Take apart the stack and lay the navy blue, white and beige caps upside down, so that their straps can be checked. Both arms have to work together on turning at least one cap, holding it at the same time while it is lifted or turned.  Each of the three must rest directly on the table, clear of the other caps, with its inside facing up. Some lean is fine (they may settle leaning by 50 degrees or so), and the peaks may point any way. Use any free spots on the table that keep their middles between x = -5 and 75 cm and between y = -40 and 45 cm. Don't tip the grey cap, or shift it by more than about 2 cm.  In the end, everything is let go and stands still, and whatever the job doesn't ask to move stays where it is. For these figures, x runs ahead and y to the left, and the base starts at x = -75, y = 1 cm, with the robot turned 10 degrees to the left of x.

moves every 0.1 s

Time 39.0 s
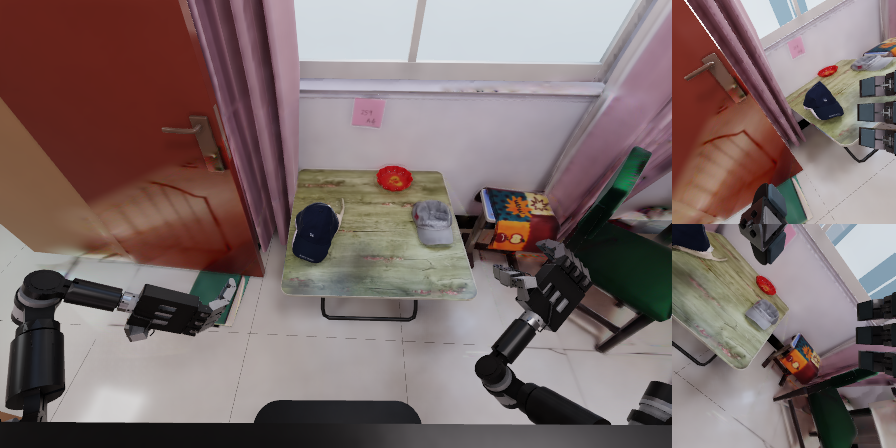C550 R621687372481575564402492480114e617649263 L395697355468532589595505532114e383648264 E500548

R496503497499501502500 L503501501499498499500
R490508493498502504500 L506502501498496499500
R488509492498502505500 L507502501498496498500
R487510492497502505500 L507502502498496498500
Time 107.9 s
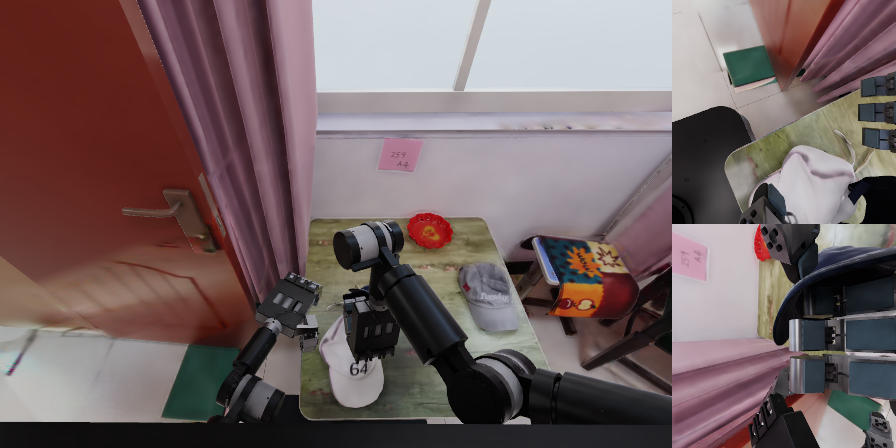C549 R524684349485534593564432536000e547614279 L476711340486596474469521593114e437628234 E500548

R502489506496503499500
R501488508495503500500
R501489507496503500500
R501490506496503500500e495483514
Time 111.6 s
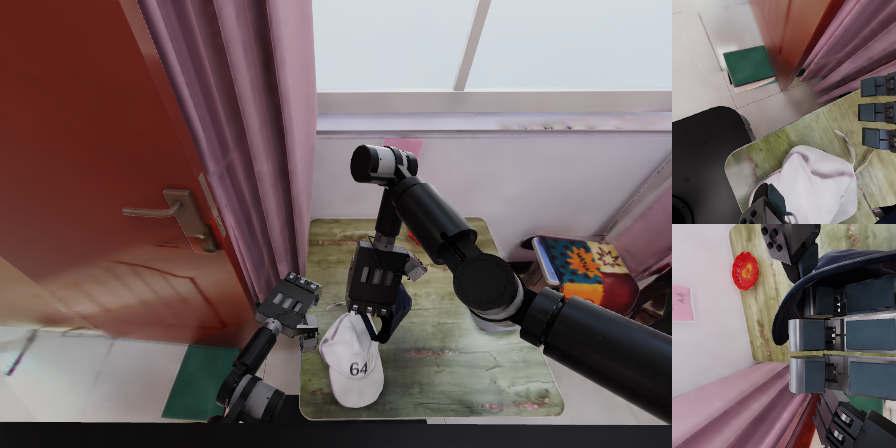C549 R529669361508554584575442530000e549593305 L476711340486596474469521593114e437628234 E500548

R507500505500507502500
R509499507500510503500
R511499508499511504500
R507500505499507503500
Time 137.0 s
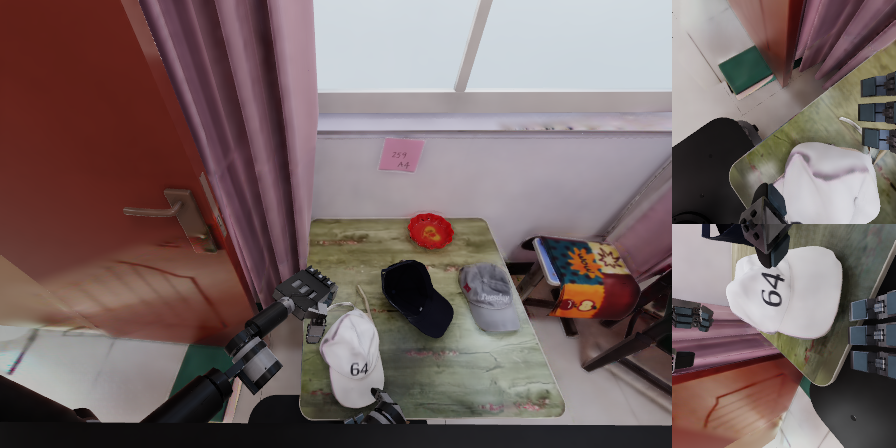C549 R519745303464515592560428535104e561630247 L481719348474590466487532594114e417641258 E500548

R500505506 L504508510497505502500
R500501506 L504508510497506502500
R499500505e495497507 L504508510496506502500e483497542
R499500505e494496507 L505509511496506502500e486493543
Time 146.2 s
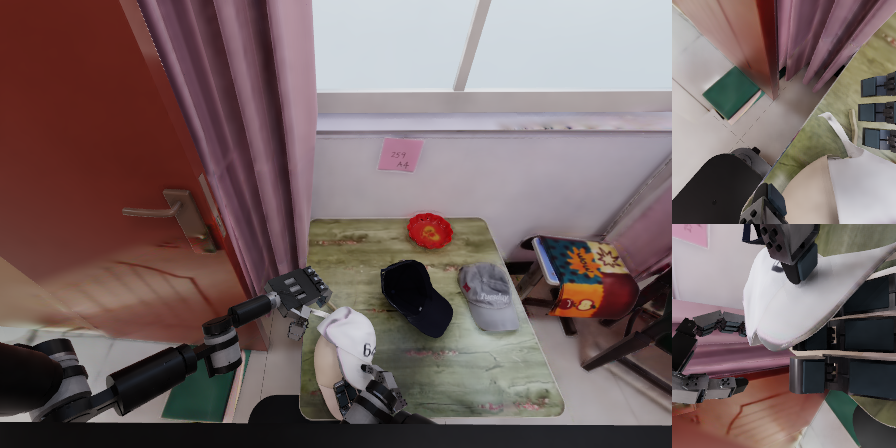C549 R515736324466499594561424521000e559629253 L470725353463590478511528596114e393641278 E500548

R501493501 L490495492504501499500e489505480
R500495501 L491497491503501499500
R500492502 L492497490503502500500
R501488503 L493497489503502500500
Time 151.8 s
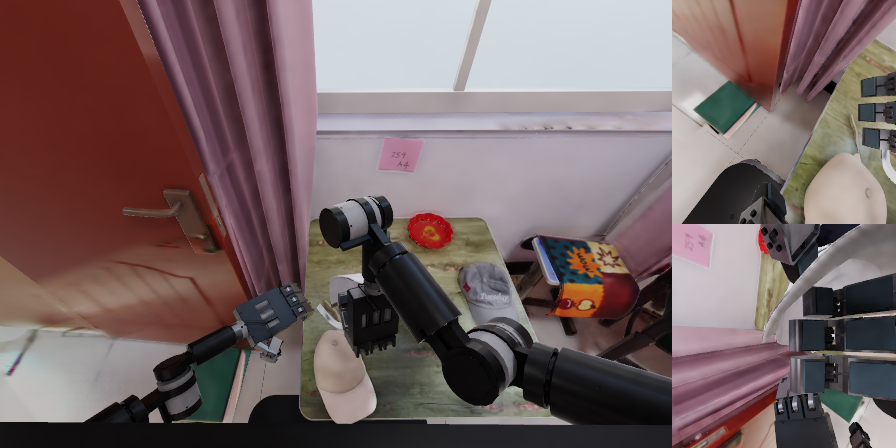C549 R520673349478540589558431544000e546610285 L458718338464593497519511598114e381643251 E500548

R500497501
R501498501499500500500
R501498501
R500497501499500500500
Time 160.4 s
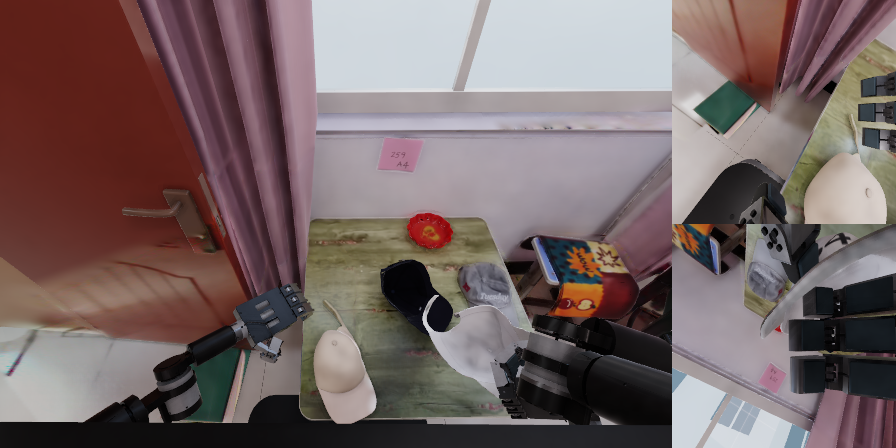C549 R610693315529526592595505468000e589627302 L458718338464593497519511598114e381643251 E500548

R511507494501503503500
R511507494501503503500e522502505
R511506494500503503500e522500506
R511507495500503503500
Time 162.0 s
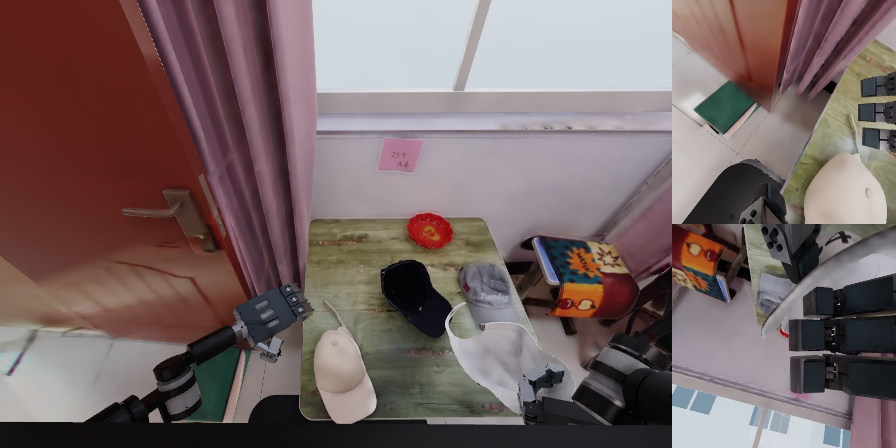C549 R626708308540528587585524453000e619633294 L458718338464593497519511598114e381643251 E500548

R507512497500502502500
R507512497501502502500
R506511498501502502500
R505511499
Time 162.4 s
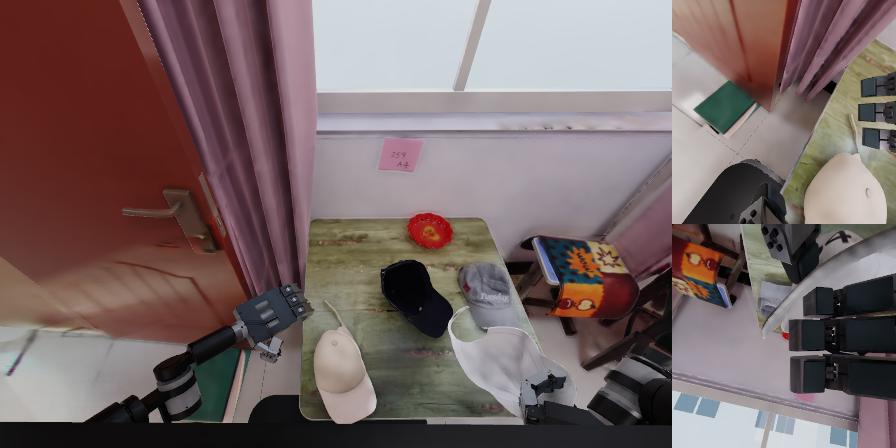C549 R628713306541529586583527451000e625634290 L458718338464593497519511598114e381643251 E500548

R504513499501501501500
R503514499501502502500
R503513499
R504513500500501501500
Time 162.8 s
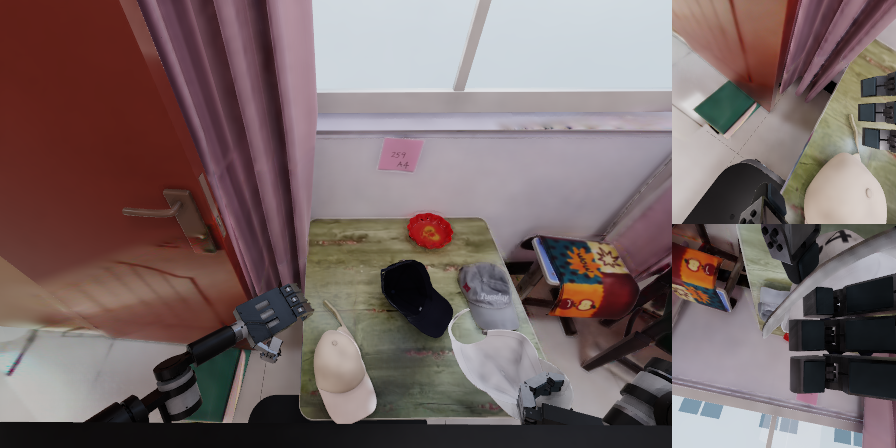C549 R629719306542529586582529450000e629635285 L458718338464593497519511598114e381643251 E500548

R504513500
R503513499501501501500
R503513499501502501500
R503507499
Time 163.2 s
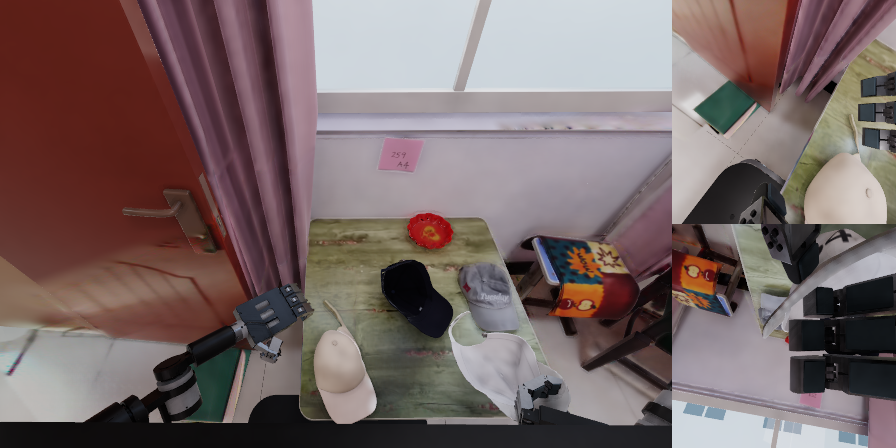C549 R630725306543530585580531449000e634636278 L458718338464593497519511598114e381643251 E500548

R501506500
R500509500
R501510499e515498486
R501509499500500501500e515497486
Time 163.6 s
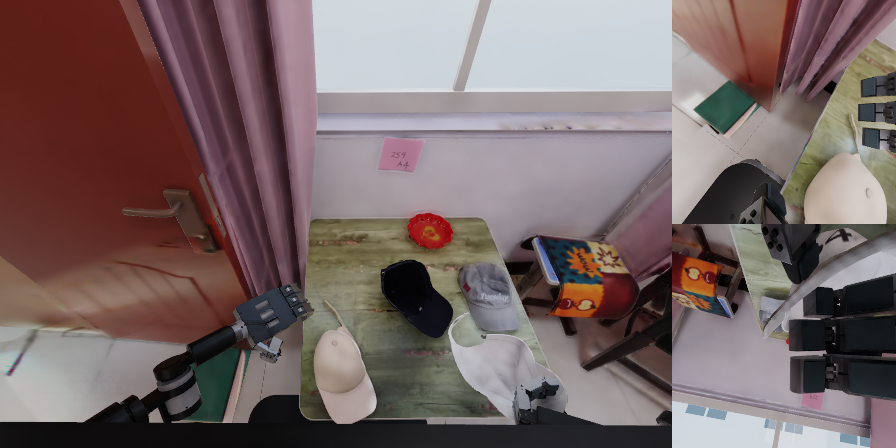C549 R630728306544530585580531448000e638635274 L457718338464593497519511598114e381643251 E500548

R501508500
R502506499
R502506499
R501506500
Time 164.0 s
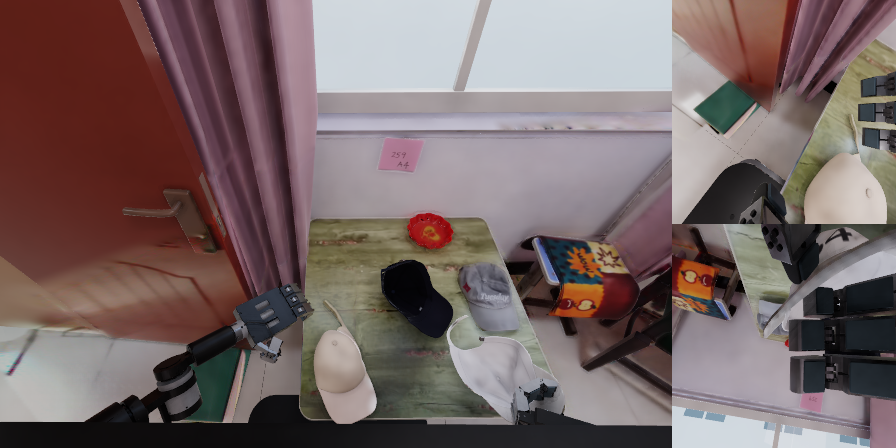C549 R630731306543530585580532448000e643635267 L458718338464593497519511598114e381643251 E500548

R501505499
R501504499
R501504499
R501504500
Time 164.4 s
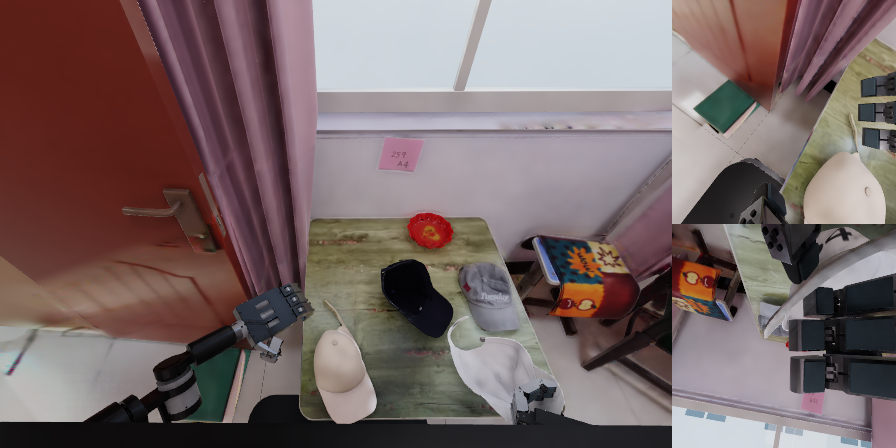C549 R631732306544530585579531448000e647633261 L458718338465594497519511598114e380643251 E500548

R501505500
R501504500
R500504500500501500500 Le500503498
R500503500
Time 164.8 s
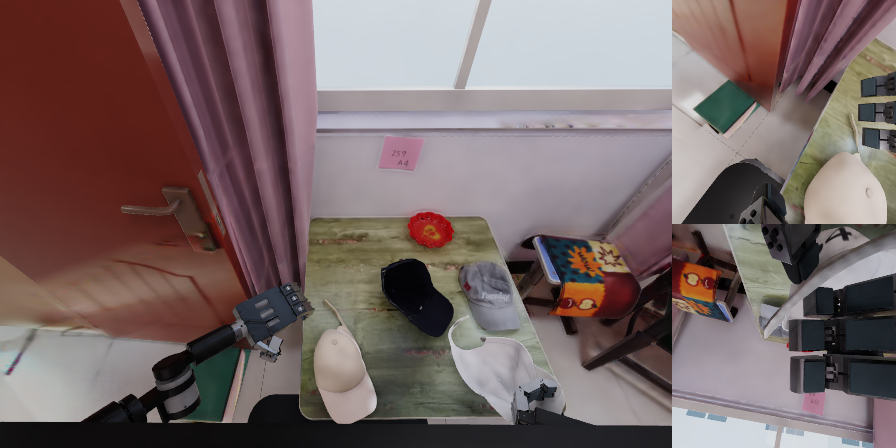C549 R632731306544530584579531447000e648632261 L458716337465593497519511598114e380642251 E500548

R500503500
R500503500
R500503500
R500503500
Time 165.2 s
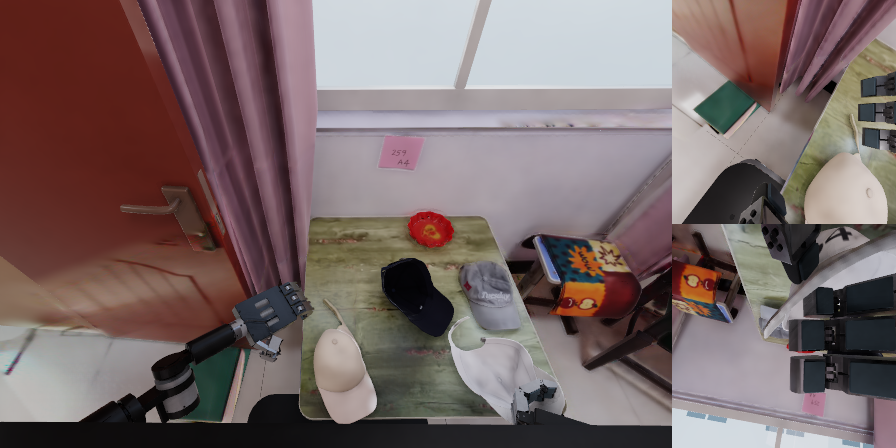C549 R632732306544530584579531447000e648632260 L458715337465593497519511598114e379642251 E500548

R500503500
R500504500
R500503500
R500503500
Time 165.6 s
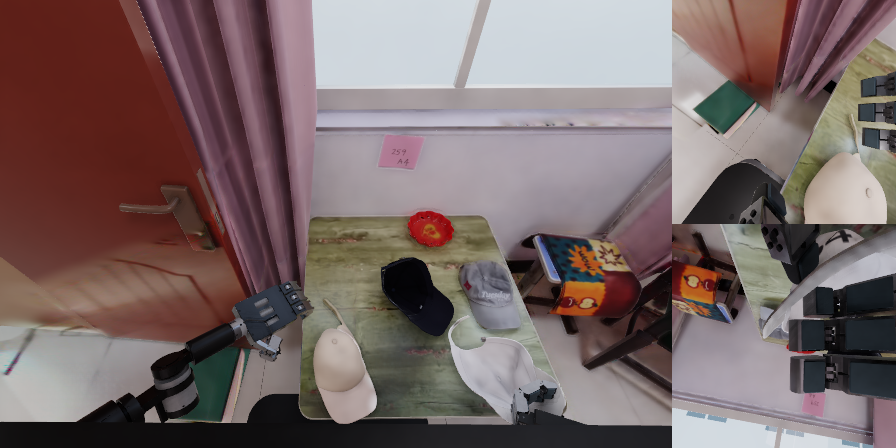C549 R631732305544530585579531447000e648632260 L458714337465593497519511598114e378642251 E500548

R500502500 Le495504501
hold
hold
hold
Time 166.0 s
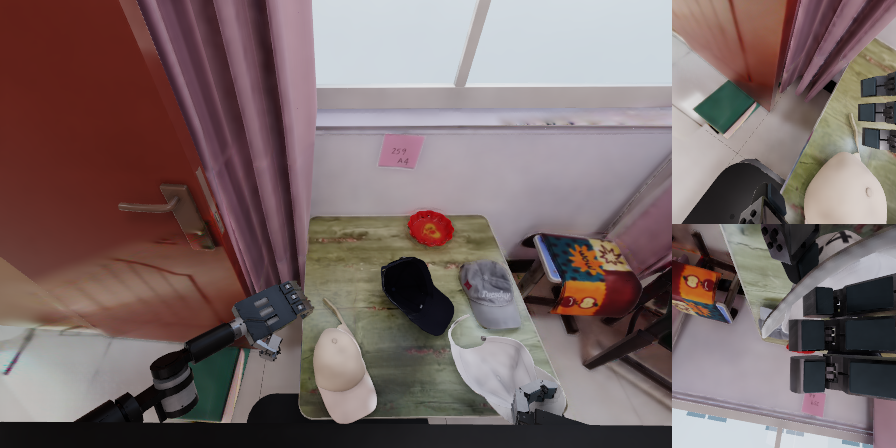C549 R632734307545530584579531447000e649635262 L459716340465593497519511598114e379644254 E500548

R500500500500500500517
R500500500500500500517
R500501500500500500507
hold
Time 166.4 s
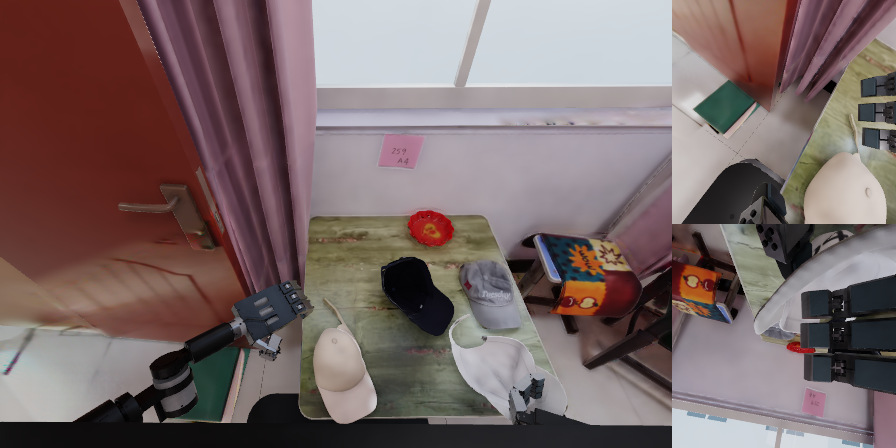C549 R633734308545530584579531447018e649635262 L459716340465593497519511598114e378644254 E500548

hold
hold
hold
hold
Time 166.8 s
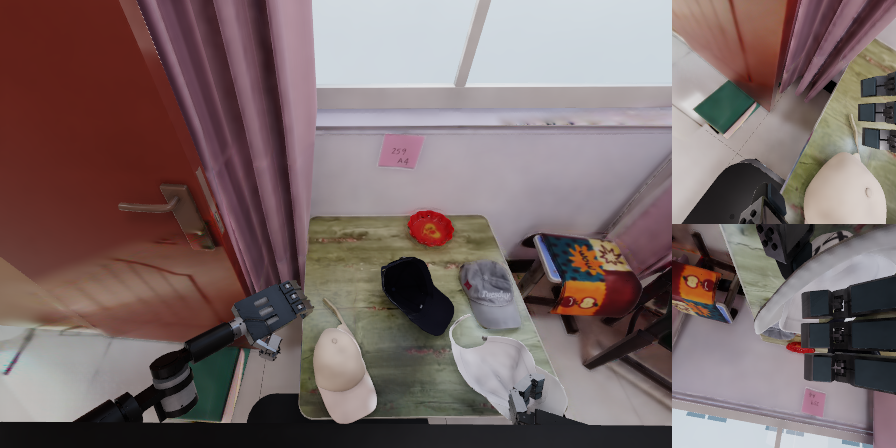C549 R632734307544530584579531447018e649634262 L459716340465593497519511598114e378644254 E500548

R501499498500500500523
R503497495500500500523
R502497491500500500528
R501498487500500500522
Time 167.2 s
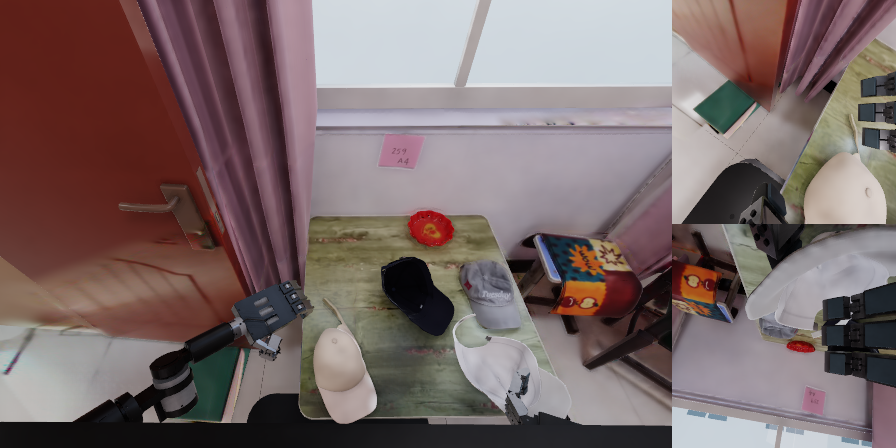C549 R633733305544529585579532448062e649634261 L459716340465593497519511598114e378644254 E500548

R500499490500500500506
R499499490499500500505
R498499487499501499507
R498499486
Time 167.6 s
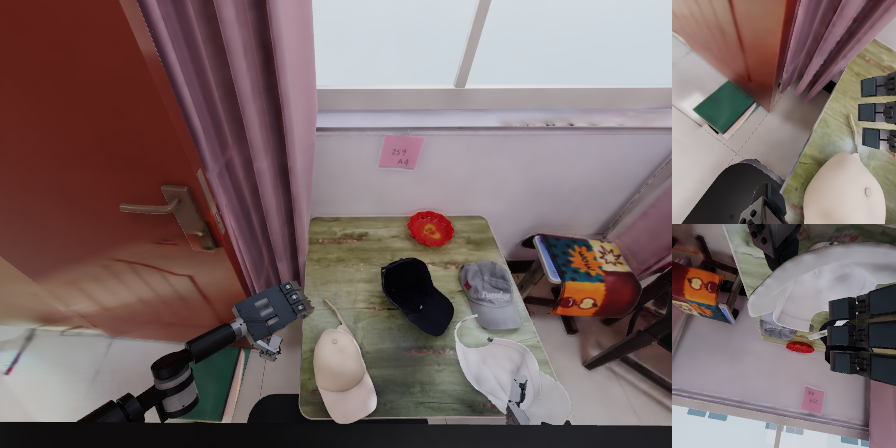C549 R632731298544529585579531448069e648632257 L458714337465593497519511598114e379642251 E500548

R498499486
R498499490
R498500490e492507505 L500502500
R497500488e490508507
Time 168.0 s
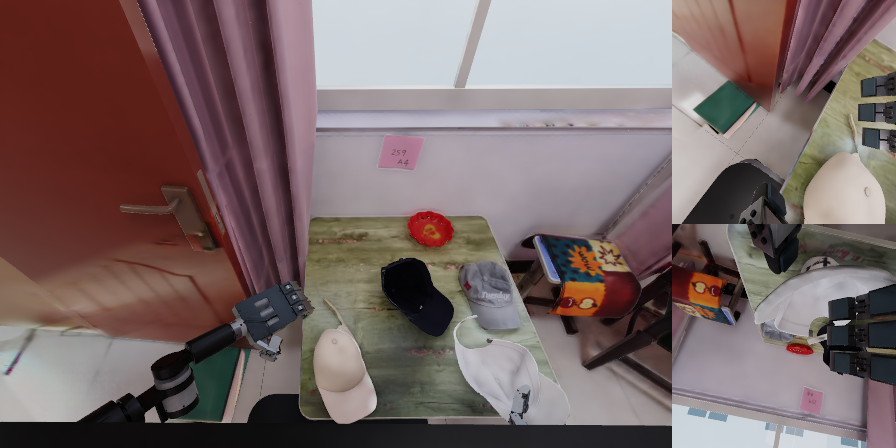C549 R632731293545529584579530447069e646633256 L458714337465593497519511598114e379642251 E500548

R496500487
R496500487
R496501486
R497501487
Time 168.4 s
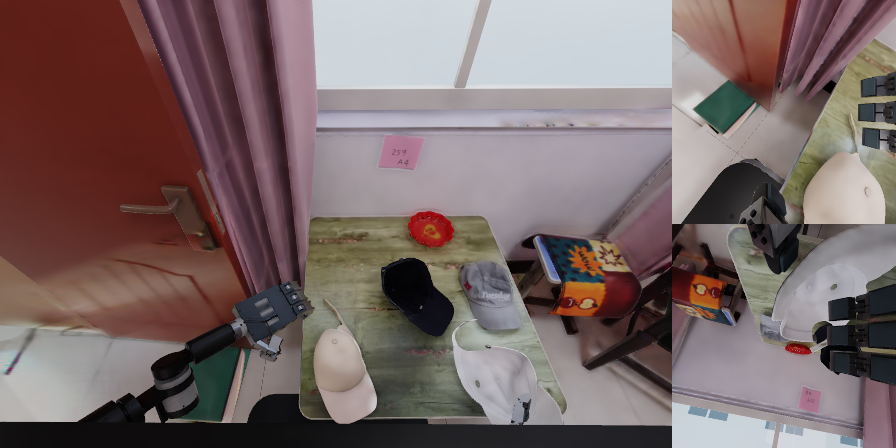C549 R630731288545529584579531447069e644634256 L458714337465593497519511598114e379642251 E500548

R497499487
R497497486
R496497487
R496497487
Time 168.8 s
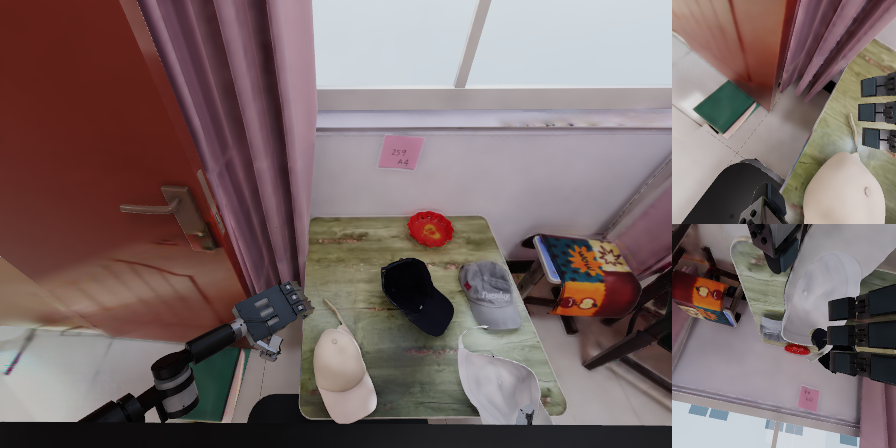C549 R629730282545529584579530447069e642635256 L458714337465593497519511598114e379642251 E500548

R496497487
R496497487
R498499492
R499480497500500501507
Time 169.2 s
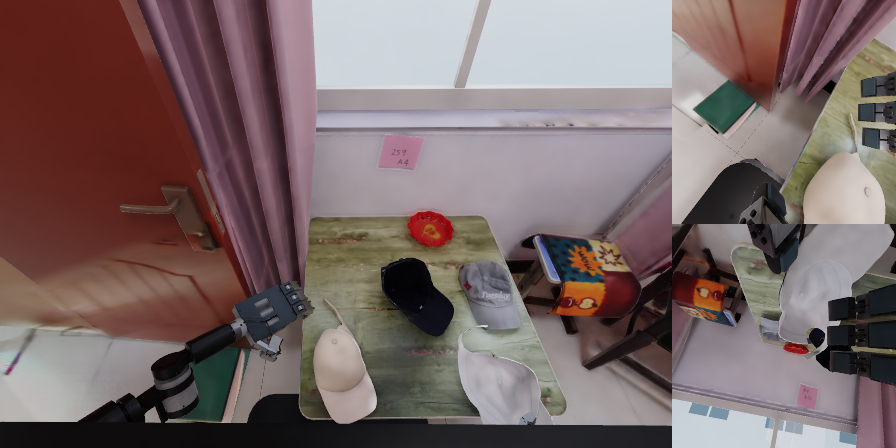C549 R628729278545529585579531447069e641636255 L458714337465593497519511598114e379642251 E500548

R499460499500500501507
R497452503500500501507
R497450502500500501507
R498472500
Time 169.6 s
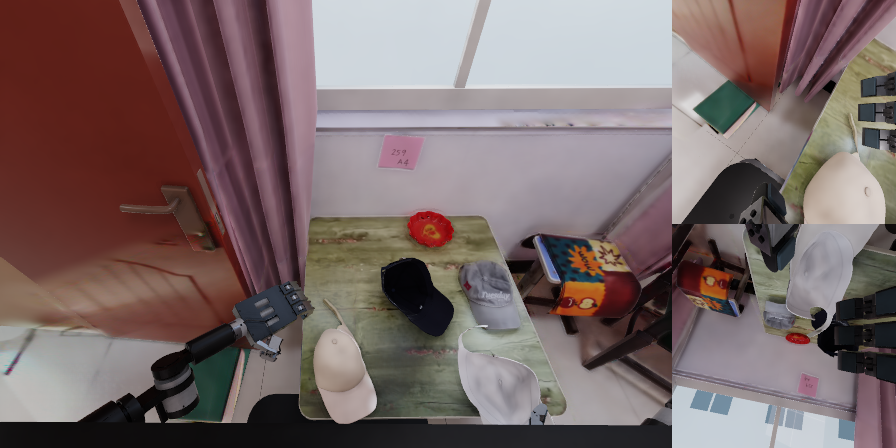C549 R628708277544529585580531448081e631638273 L458714337465593497519511598114e379642251 E500548

R498495501
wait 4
B499505495
B498509490
B497514485
